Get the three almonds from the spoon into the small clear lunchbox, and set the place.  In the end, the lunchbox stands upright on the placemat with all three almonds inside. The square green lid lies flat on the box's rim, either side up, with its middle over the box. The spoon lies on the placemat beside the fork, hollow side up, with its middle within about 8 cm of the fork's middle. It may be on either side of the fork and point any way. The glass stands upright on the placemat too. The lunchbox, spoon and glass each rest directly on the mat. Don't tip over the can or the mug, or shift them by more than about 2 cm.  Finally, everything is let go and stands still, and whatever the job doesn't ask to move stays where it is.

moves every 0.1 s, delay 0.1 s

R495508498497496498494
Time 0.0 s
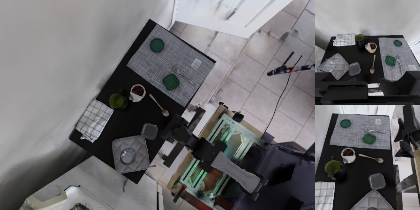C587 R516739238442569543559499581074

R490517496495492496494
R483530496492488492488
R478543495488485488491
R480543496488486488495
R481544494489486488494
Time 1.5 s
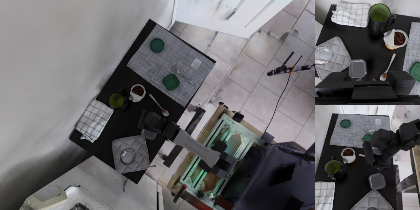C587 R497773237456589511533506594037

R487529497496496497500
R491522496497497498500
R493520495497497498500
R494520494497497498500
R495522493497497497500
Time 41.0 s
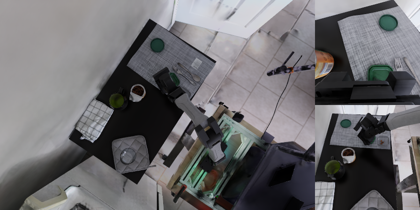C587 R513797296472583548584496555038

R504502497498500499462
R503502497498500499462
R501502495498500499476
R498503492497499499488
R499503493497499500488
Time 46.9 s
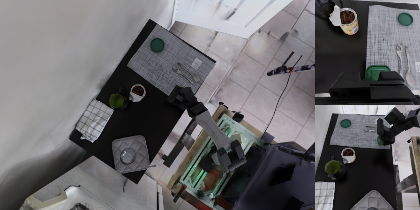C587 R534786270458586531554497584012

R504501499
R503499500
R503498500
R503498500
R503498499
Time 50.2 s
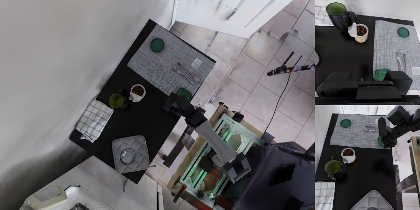C587 R523773261453582534550493586031

R483498477500504498500
R480495476501503499500
R475493471502502499500
R479493476
R479491478502502500500
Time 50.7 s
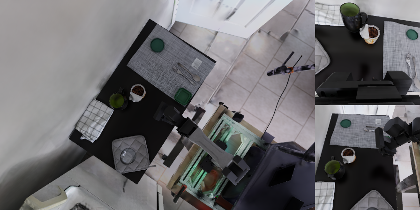C587 R513773249454583532547492588031

R478489478502503499500
R473488475503503499500
R477492478
R479496478501502499500
R480500477500503497500
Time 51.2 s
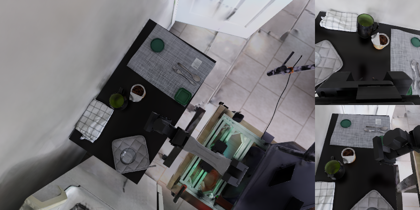C587 R503768240452581534545489589031

R475499473500502496500
R479503477500501496500
R481505477499502495500
R482505477499503494500
R475503473500502495500
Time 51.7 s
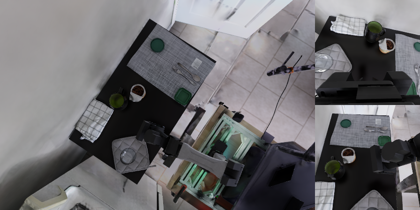C587 R493764232453581535544487589031

R480504476500501496500
R482504476500501495500
R482504477500502494500
R475502474501502494500
R482505477500501495500
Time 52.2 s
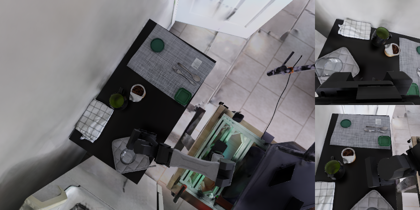C587 R482759222452581534541486590031

R482507476500501495500
R482507477500502495500
R474506475501502495500
R479507477501501496500
R481512477501501497500
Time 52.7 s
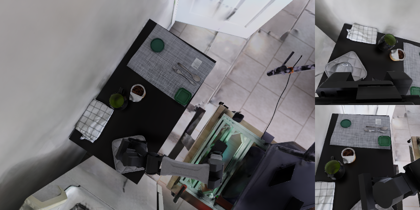C587 R471756212451580533538485591031

R484516482501502496500
R482518484501502497500
R482518484500502497500
R486517485500501497500
R489515489
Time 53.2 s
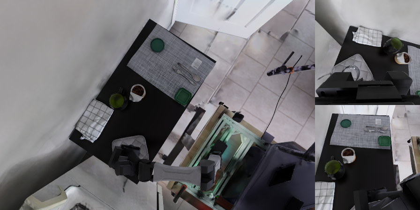C587 R464757206451580533537485591031

R492517491
R494519492501501497500
R494521491501501497500
R494521491501501497500
R492521490
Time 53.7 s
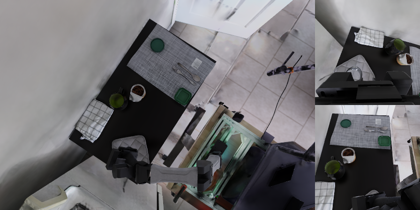C587 R463758204451580534537484592031

R492520491500500498500
R492517493
R494514495
R494514496
R494514495
R494513496
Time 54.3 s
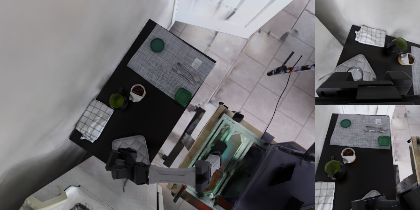C587 R462760203452581534536484592031

R494512496
R494507497
R495502499
R496498500
R497498501
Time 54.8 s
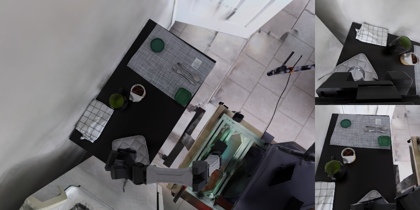C587 R461763202453582533536484592031

hold
hold
hold
hold
R497506499500500501500
R494513497500501503500
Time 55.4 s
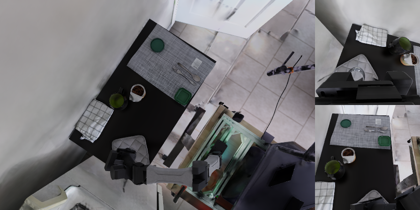C587 R460763202452581534537484591031

R495522497500500502500
R500533496
R506534497500500496500
R507532498500500496500
R505522499500500497500
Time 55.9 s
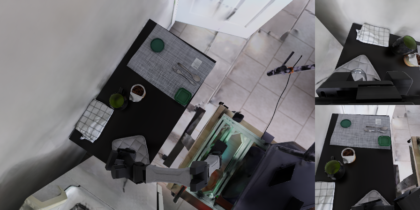C587 R459770201451580534537484591031

R505517500
R505512500
R505511500
R507512500500500497469
R507512500500500496469
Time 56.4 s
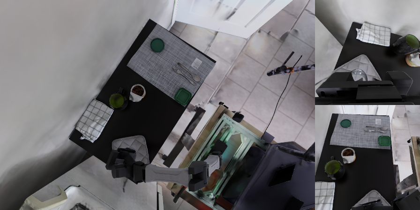C587 R459772201450580534538485591017

R507510500500500497483
R506508500500500497500
R506507500500500497500
R506507500500500496500
R510499501500499495496
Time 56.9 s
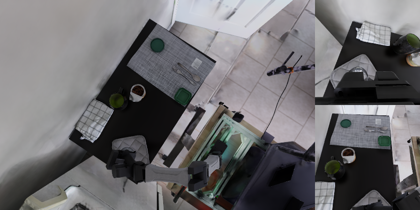C587 R459773201450580534538485591004

R513492501500499493496
R514481507500499494496
R515471512500499495496
R512467515500499497496
R507462518500499501496
R502463514499499503496
R497464508499498505496
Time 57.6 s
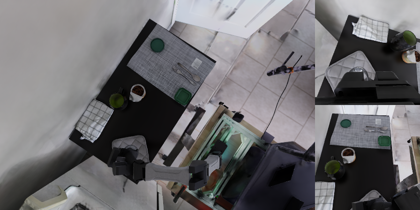C587 R464772205458583536538480590004

R494464502499498507496
R492464499499497508496
R491464499498498508496
R491464499498498508496
R490466499499498509496
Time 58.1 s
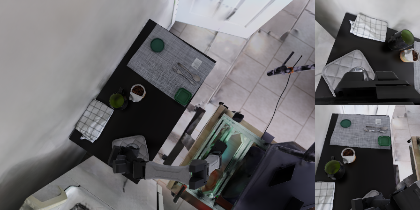C587 R465770206459584535537480591004

R492472500499499508496
R496480500499499506496
R496488501499500504496
R498496501
R498501500
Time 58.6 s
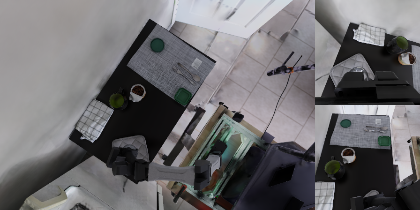C587 R463762206453581534537484591004

R499503499
R499503499
R499503499
R499503499
R499503499
R499502499
R499503499
R499503500
R499502500
R503502509
R506501518501500501496
R514501530
R521501540501501501496
R523496543501502501496
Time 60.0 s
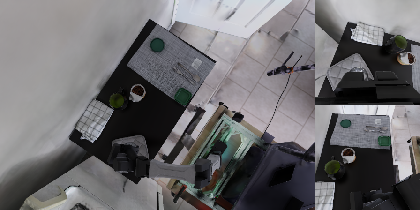C587 R466765212455582534538484591004

R521493542501501503496
R519493538501500503496
R521496536501500502496
R515498525
R515500526
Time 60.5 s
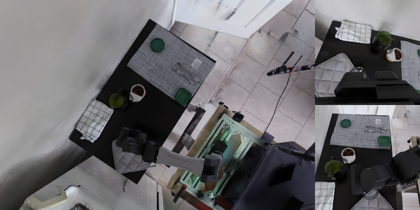C587 R475763230456582538544483588004

R517500528500499501496
R521500533500500501496
R517498527
R518498529
R517499528501499501496
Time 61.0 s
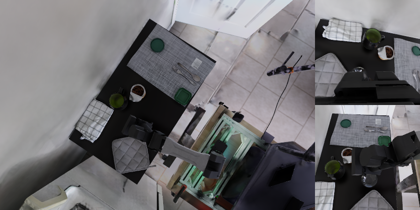C587 R482764242458582539547483586004

R520500532500499501496
R516500525
R518500528501500501496
R519501528
R521501531501499501496
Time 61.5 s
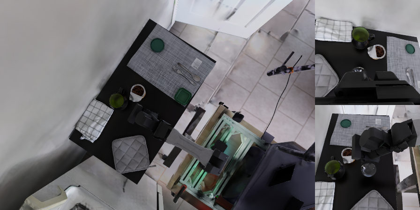C587 R489764254459582539550484585004

R517500524
R518500527501500501496
R517501528501499501496
R519503532500499501496
R515503526
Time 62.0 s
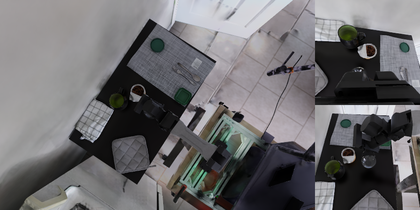C587 R497764266459582541552484584004

R515504529500500500496
R513505531
R514506537500499500496
R510509529
R514514531
